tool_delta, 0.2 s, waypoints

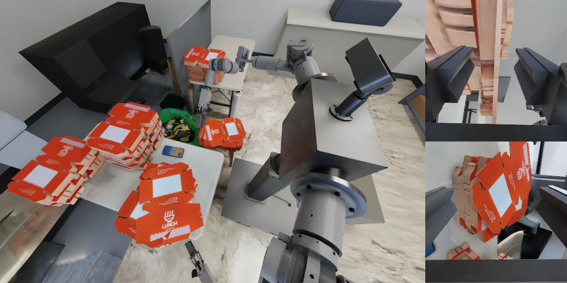R -80 651 502, -23 62 -75, -16 -79 -60, 72. L -121 874 -58, -60 2 80, -2 -100 1, 40. Camera 1051, 0 85 53, 100 0 0

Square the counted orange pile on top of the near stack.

R501498502500501501502 L517503510499485503501
